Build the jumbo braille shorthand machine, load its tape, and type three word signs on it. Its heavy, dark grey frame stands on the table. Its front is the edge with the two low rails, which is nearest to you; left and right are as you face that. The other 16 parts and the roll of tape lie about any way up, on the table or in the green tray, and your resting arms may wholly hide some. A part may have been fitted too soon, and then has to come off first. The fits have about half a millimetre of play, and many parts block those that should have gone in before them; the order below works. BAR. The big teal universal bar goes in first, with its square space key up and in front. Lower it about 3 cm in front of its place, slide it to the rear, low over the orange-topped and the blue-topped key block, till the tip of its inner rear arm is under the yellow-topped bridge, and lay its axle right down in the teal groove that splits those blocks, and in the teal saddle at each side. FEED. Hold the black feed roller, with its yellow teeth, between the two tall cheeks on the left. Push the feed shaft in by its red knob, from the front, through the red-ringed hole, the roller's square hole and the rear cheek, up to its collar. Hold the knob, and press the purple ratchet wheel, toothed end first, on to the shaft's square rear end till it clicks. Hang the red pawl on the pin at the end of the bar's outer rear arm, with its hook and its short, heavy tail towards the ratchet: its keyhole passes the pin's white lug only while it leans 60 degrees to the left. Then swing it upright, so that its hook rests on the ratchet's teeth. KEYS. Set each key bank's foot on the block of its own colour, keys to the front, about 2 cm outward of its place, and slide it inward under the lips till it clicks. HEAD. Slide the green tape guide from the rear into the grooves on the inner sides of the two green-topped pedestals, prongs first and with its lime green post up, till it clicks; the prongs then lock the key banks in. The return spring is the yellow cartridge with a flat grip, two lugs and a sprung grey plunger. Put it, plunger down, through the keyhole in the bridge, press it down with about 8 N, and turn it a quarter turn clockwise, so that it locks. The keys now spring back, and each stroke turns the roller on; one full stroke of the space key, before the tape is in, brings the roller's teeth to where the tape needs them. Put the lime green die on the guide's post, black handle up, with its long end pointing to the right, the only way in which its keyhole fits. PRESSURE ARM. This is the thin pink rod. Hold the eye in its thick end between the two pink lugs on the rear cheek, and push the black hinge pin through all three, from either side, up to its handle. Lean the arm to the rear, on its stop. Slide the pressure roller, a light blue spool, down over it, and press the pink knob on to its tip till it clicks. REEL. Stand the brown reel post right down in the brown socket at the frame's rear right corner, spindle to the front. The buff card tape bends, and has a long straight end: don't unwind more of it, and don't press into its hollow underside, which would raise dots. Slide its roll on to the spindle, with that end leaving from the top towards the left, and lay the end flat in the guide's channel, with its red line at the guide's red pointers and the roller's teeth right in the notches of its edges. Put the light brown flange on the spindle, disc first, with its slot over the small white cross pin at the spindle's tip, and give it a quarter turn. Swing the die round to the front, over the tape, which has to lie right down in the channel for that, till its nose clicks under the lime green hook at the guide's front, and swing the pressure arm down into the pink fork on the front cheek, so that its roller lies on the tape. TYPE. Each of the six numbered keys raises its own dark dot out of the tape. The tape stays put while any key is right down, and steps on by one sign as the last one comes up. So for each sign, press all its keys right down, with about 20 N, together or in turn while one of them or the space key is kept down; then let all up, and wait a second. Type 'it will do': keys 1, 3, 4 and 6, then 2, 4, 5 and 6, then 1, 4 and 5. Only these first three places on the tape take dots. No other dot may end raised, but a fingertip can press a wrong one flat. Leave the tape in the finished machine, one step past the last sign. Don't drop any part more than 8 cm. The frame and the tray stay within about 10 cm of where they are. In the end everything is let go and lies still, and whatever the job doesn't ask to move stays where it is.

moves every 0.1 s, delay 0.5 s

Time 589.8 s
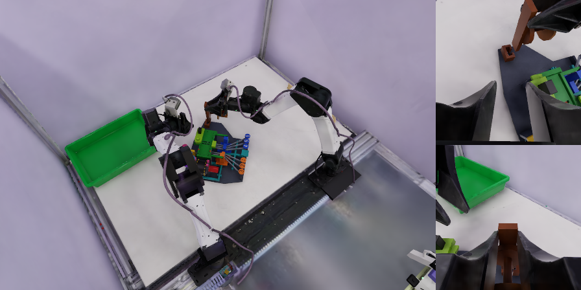C557 R485724449401496516516498599024 L467733433555532577584476451043

hold
hold
R500498500
R500498500
R500498500
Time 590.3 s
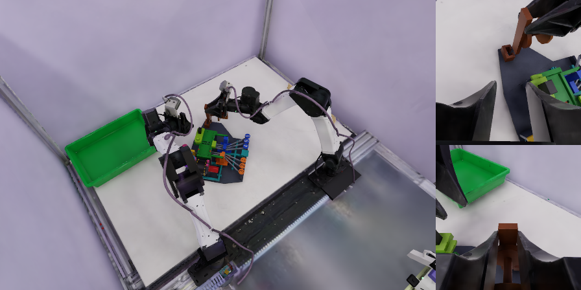C557 R485728450401500516516499599024 L467733433555532577584476451043

hold
R500498500
hold
hold
hold
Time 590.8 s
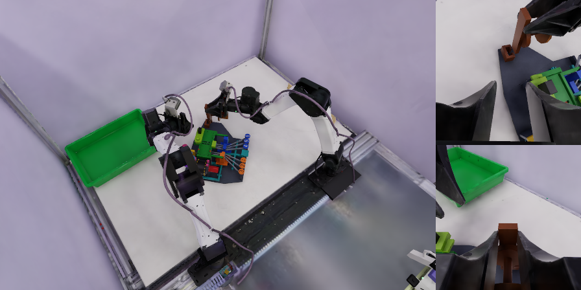C557 R485728450401501517517499599024 L467733433555532577584476451043

R501498502500500502490
R502497503500500504490
R502495504500500506490
R501496502500500507490
R501498500500499507490
R501499498500499508490
R502501497499499507490
R502502495499498507490
R503504495498498505490
R503505494498498504490
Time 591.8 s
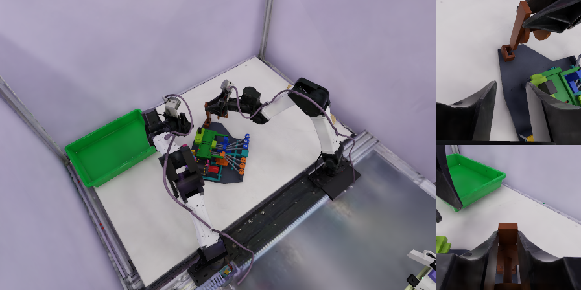C557 R485726452402495518518497598024 L467733433555532577584476451043

R504509495498498502490
R504511495497499501490
R504514495497499499490
R504516494496498499490
R504515494496498498490
